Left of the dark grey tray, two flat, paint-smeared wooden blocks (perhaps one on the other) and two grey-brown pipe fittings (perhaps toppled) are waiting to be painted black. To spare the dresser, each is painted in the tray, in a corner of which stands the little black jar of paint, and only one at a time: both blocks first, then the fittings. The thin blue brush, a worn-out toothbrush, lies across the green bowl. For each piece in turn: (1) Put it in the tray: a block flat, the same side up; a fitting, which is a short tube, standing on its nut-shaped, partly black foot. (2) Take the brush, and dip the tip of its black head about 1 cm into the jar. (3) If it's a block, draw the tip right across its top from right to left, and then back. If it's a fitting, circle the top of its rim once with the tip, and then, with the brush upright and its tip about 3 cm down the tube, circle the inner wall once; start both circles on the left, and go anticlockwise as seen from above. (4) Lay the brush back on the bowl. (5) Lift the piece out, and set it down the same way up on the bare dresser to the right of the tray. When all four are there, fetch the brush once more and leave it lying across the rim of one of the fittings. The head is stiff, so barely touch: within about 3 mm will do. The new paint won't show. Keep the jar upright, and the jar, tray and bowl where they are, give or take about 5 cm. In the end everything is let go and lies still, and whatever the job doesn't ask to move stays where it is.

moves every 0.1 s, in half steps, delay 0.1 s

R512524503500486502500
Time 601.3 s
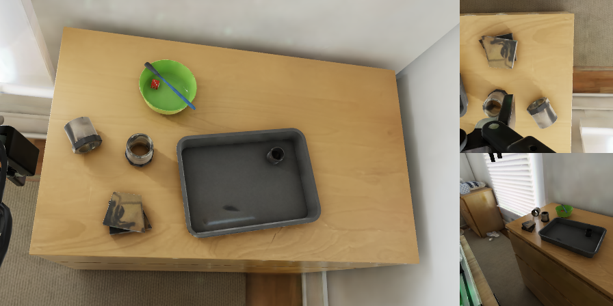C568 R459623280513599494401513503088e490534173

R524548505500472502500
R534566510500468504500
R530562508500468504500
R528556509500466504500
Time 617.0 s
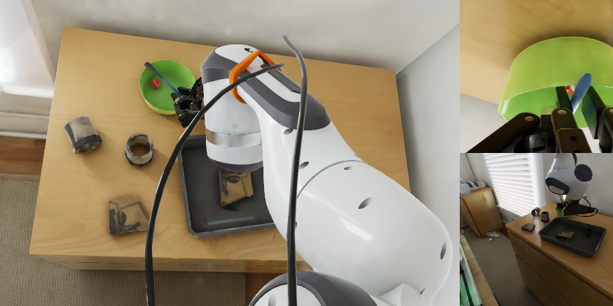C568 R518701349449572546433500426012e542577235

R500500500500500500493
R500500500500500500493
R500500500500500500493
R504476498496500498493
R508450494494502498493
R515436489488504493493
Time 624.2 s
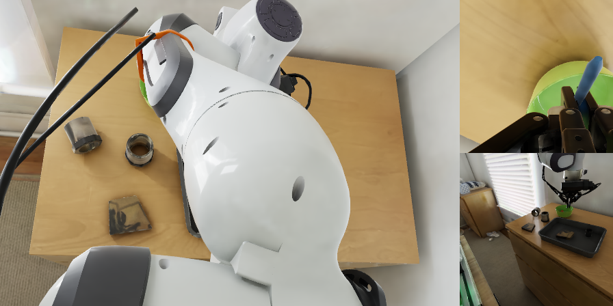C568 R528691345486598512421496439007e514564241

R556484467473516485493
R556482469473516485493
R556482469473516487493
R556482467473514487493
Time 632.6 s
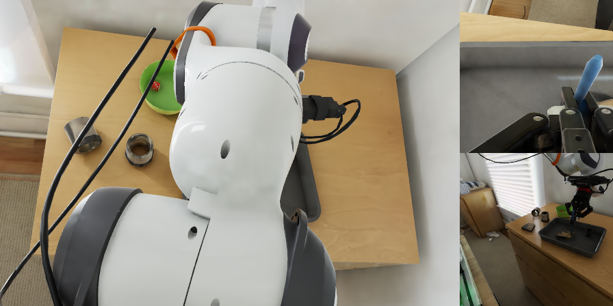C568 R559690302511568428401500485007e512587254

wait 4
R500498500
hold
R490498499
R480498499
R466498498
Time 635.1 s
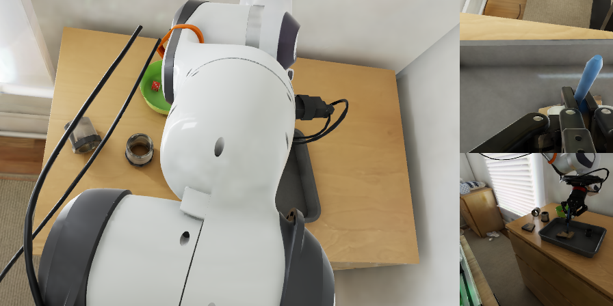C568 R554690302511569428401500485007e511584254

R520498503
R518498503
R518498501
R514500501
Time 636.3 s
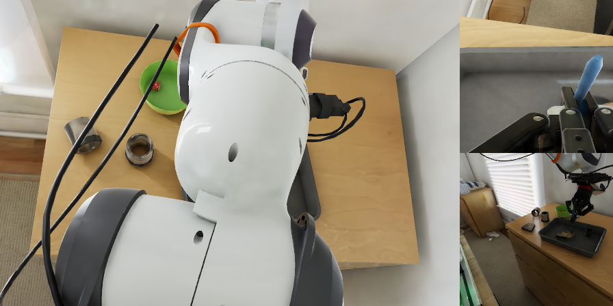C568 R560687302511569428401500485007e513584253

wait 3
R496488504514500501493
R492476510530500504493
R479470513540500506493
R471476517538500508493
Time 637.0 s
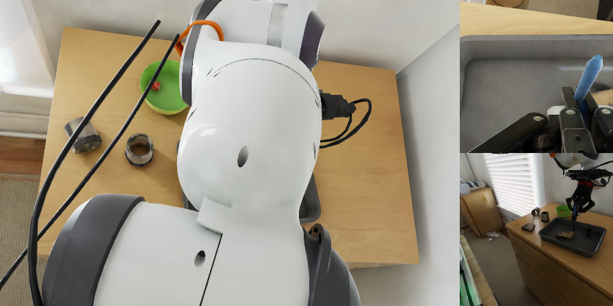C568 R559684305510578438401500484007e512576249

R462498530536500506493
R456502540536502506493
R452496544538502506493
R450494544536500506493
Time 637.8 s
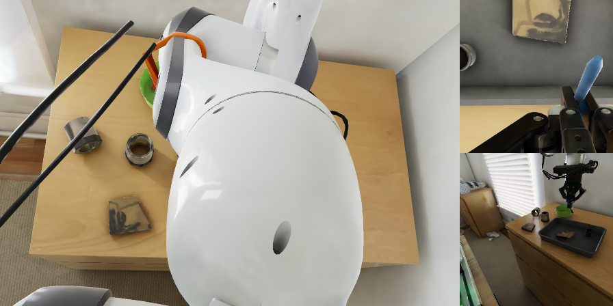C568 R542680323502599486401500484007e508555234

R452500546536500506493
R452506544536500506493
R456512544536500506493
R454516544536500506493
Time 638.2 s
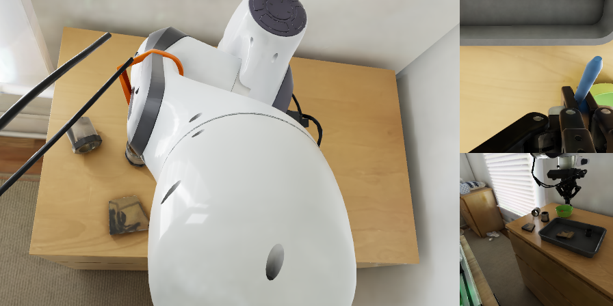C568 R532681333499599511401501484007e507552231

R452522544534500508493
R456526544534500508493
R458528546534500506493
R458528544534502506493
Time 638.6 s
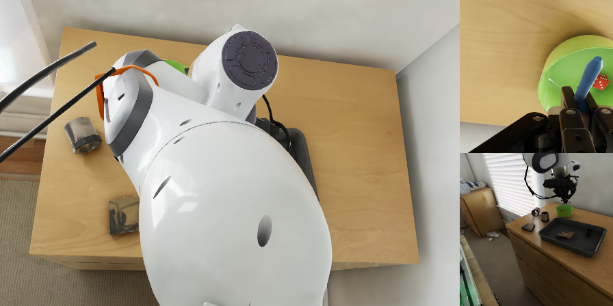C568 R523685343495594535401500484007e510555233

R460532540534502506493
R468532534534500506493
R485522519522500505493
R489520511518500505493
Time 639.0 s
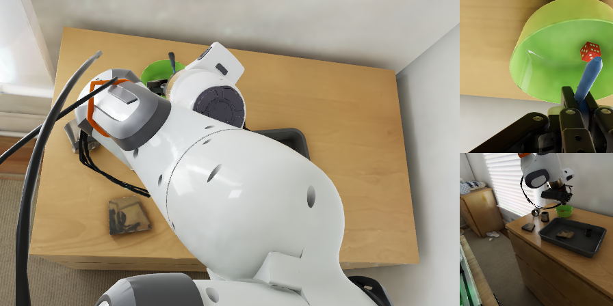C568 R516692350492583555401500485007e521564238

R487518511518500503493
R485524511522500503493
R496524506514500503493
R498510506508500502493
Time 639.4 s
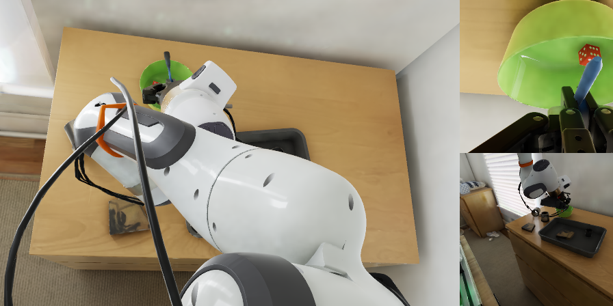C568 R514697352490576564401500485007e532574241

R496504506
R492512504
R498514502504500500493
R502512504
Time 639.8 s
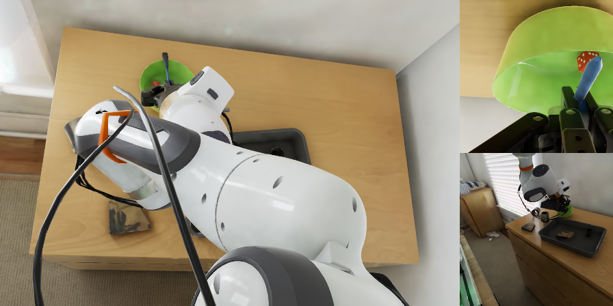C568 R513699353489574566401500484007e535579242

R500510502
R498504502
R498500502502500500514
R500500500502500500514
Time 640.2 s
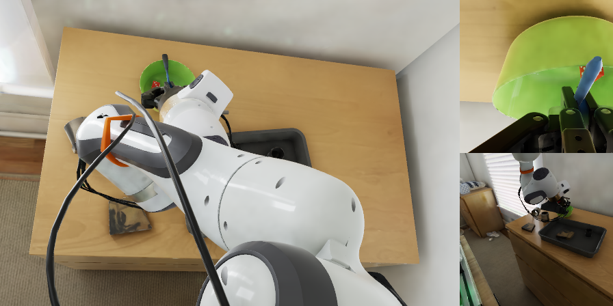C568 R513701353489574567401500484007e536581242

R500500500502500500513
R500498500500502500505
hold
hold
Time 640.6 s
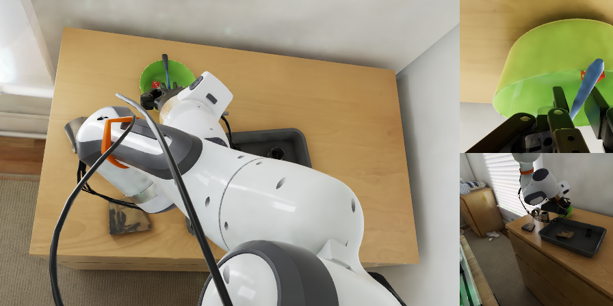C568 R513702353489573567401500484021e537582242

hold
hold
hold
hold
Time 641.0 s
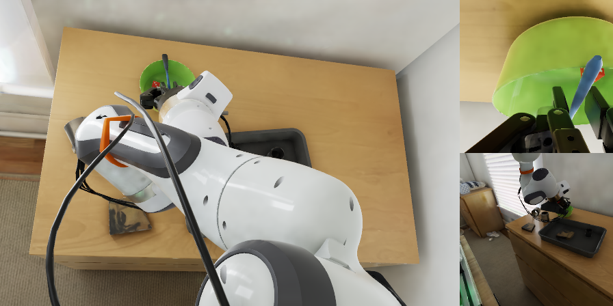C568 R513701353490573567401500485021e536581242

hold
R502478496
R506456492496500500500
R515454479490500499540
R522468469486500499540
R532492456482500499540
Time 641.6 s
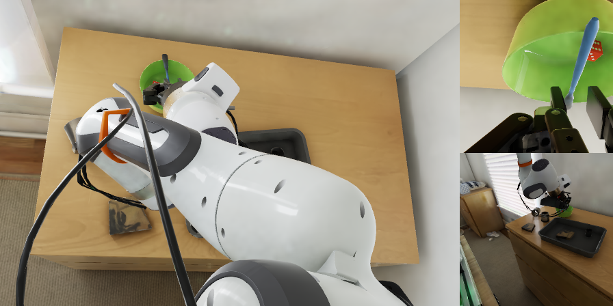C568 R515694351491576564401500485028e533572239

R537504450478502499540
R541504446476502497540
R539504448476502497536
R537508446476502497527
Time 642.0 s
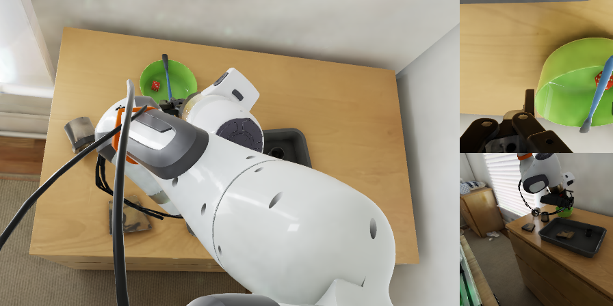C568 R523694342492584554401500486060e528563234

R543510446476502497518
R541506448476502497509
R539506448476502497500
R541506446476502497500
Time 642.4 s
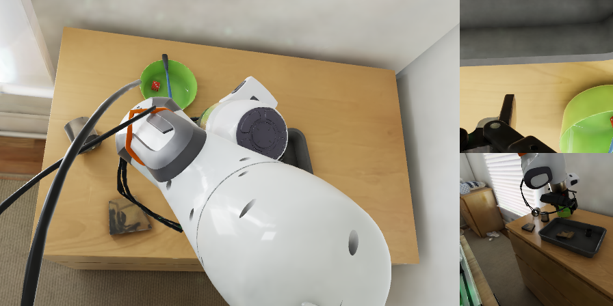C568 R531695331495592539401499488087e520556231

R541508444476502497500
R541508446476500497500
R541506446474500497500
R538506452476502497500
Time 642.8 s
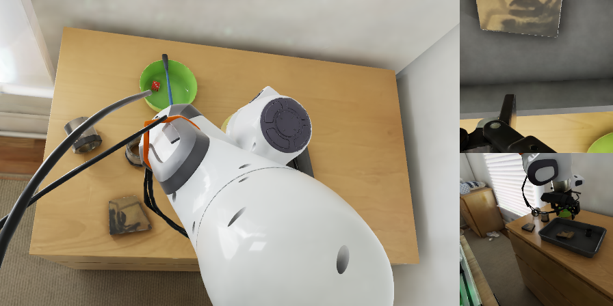C568 R539696319497597523401499489087e515553229

R532504462480502497500
R524506469486500497500
R513504483492500498500
R513502485492500500500
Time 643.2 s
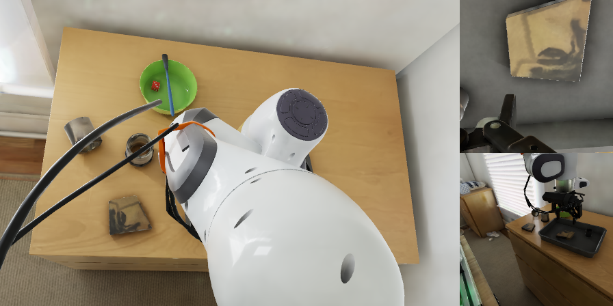C568 R546697310499600509400500491087e514552229

R511502483492500500500
R517502483492500500500
R513502487494500498500
R509502488494500500500
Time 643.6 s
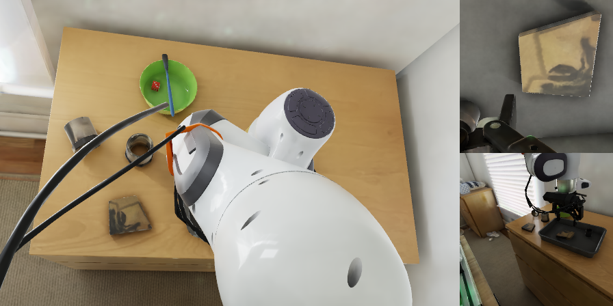C568 R549698307499600505400500491087e514552228

R509502488494500500500
R511502487492498500500
R511502489494498498500
R506502496
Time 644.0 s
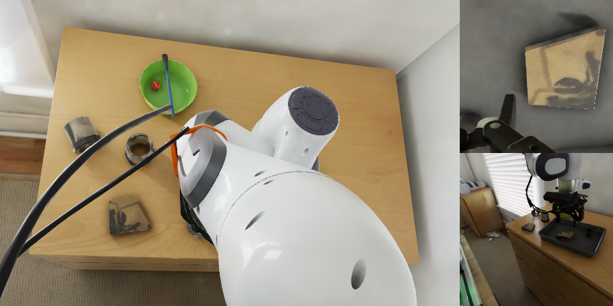C568 R551698305500600500400500491087e514552228

hold
hold
hold
hold
hold
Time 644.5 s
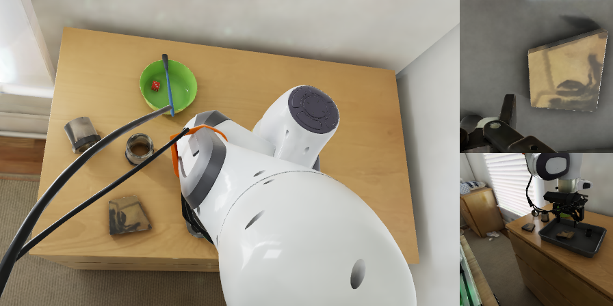C568 R551698304500600500400500491087e514552228

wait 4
R500522500
R500540500
R500548502
R500524504
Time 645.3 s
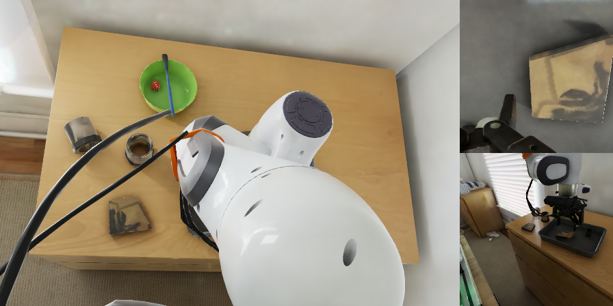C568 R551703304501600499400501491087e515555231

R498512502
R498514500
R498522498
R500518502
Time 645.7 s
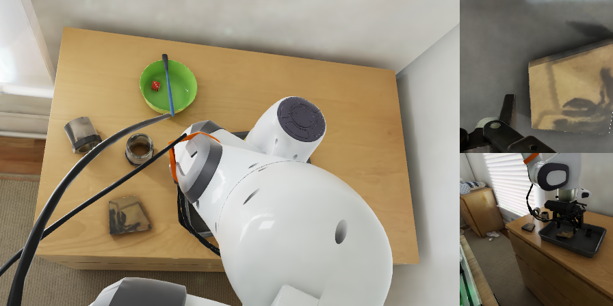C568 R551708304501600499400501491087e516557234

R500512502
R498512502
R498516500
R498514502
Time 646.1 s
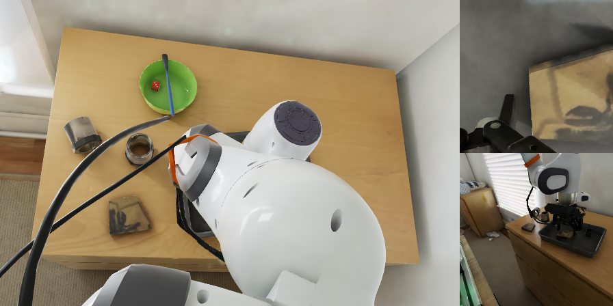C568 R551711304501600499400501491087e517559235

R498506502500500502460
R500500502500500502460
R500500500500500502460
R498500500500500502460
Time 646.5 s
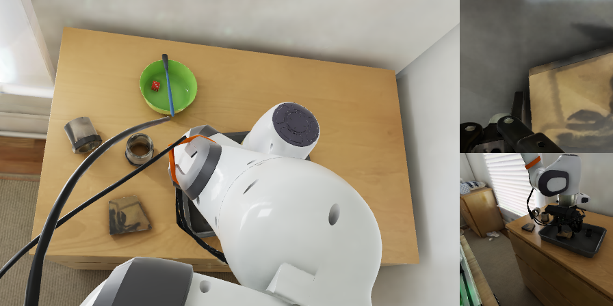C568 R551712304501600499400501491070e517560236

R496500500500500502460
R496500500500500502460
R498500500500500500460
hold
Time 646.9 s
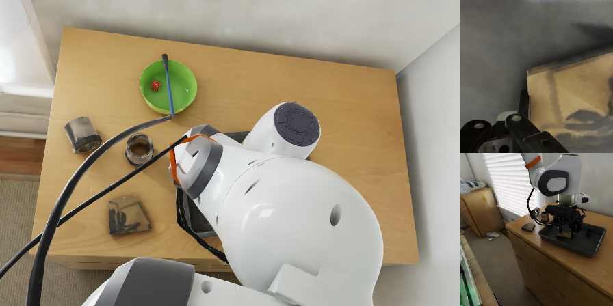C568 R551712305500600499400500491066e517560236

R500474498
R504446498
R514432497
R524442495
R536466496
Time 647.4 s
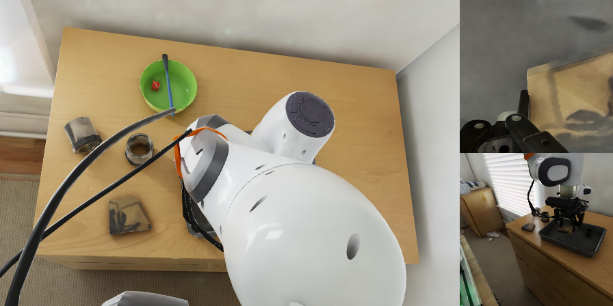C568 R553702305500600499400500492066e516555231

R544474498
R556480497
R564488495
R572498498
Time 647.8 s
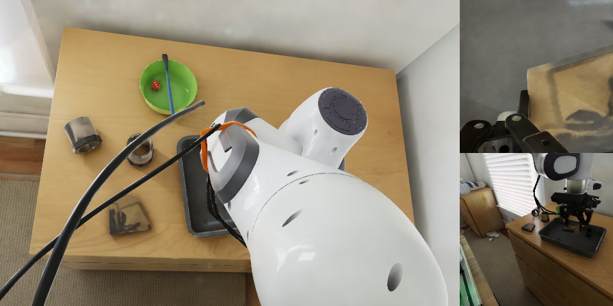C568 R562697304500600499400500492066e519554229

R574502500
R572500502
R572498500
R572498500
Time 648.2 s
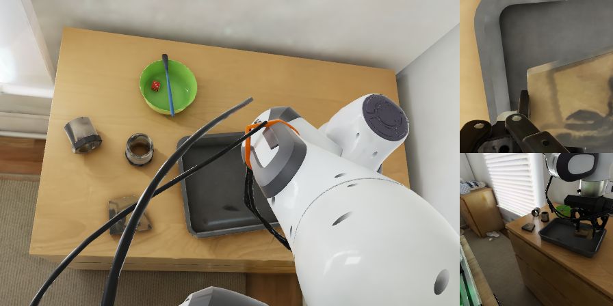C568 R577697303500600499400500492066e525557230

R572500500
R572500500
R572500500
R570502500
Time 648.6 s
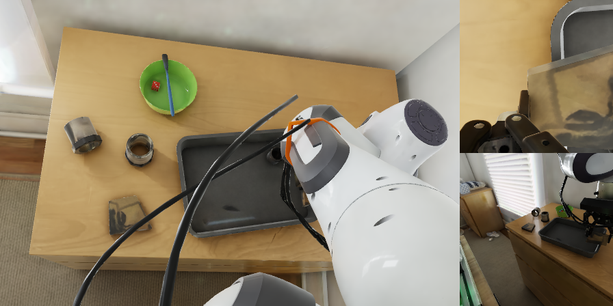C568 R592698303500600499400500492066e531562231

R568504499
R558514501
R550522501
R536534502
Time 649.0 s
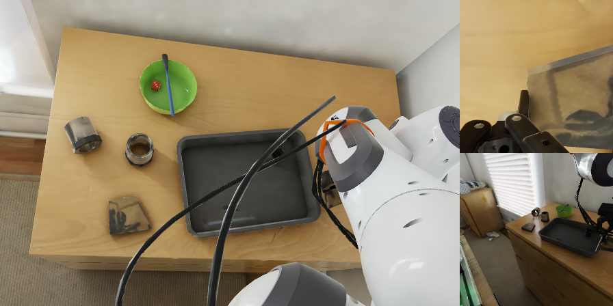C568 R605700302500600499400500492066e537567232

R526534501
R516526503
R512520503
R506518502
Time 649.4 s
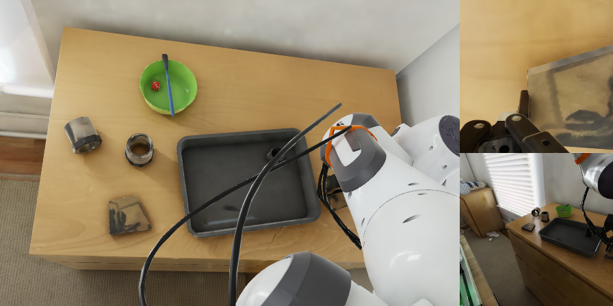C568 R609706302500600499400500492066e541573234

R504518502
R504516502
R506512502
R506512500
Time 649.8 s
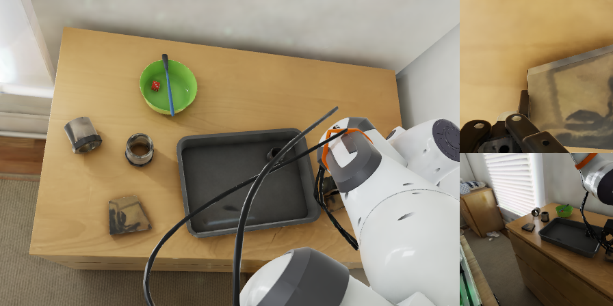C568 R609710302500600499400500492066e542576235

R504510500
R504508502
R504506504
R504504502500498500518
